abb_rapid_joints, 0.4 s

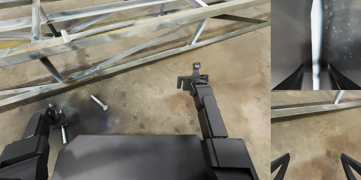R joints -5 9 -1 -84 -1 1 34, 600 -282 233, 82 -9 -56, -1 -99 15, 99. L joints 9 -19 19 42 13 -7 -60, 396 449 15, -3 -2 -100, 38 -92 0, 46. Torso joints 326. Base. Camera 218 23 764, 50 -2 -87, -1 -100 2
T_ROB_R: MoveAbsJ [-4.9,9.1,-0.9,-84.3,-0.5,0.9,33.9], vmax, fine, tool0;
T_ROB_R: g_MoveTo 99.0;
T_ROB_L: MoveAbsJ [9.1,-19.0,18.5,42.5,13.0,-7.5,-60.4], vmax, fine, tool0;
T_ROB_L: g_MoveTo 46.3;
Set_torso [325.8];
Set_base [0.0,0.0,0.0];

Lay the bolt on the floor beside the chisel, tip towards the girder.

T_ROB_L: MoveAbsJ [9.5,-19.6,18.5,42.0,13.0,-7.5,-60.3], vmax, fine, tool0;
T_ROB_L: g_MoveTo 47.9;
Set_base [-0.1,0.1,0.0];
